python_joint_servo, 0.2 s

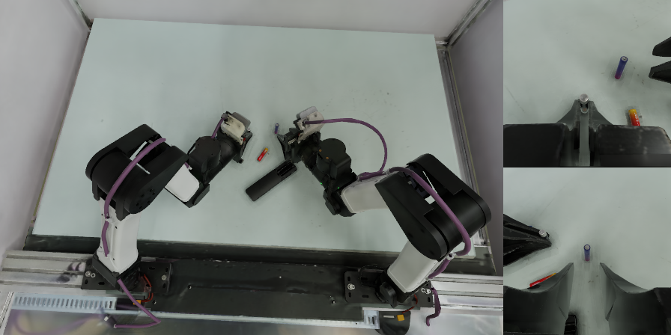R joints 34 107 31 64 0 0, 369 -58 63, 81 54 -22, 55 -83 1, 34. L joints -35 121 34 75 -1 0, 382 45 29, 81 -55 -20, -56 -83 -1, 9. Camera -27 21 821, 36 1 -93, 5 -100 1
right.servo_j([0.587, 1.875, 0.538, 1.111, 0.004, 0.008])
right.gripper.move(0.034)
left.servo_j([-0.611, 2.109, 0.601, 1.306, -0.012, 0.001])
left.gripper.move(0.009)

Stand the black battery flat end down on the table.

left.servo_j([-0.609, 2.111, 0.599, 1.304, -0.008, -0.006])
left.gripper.move(0.034)
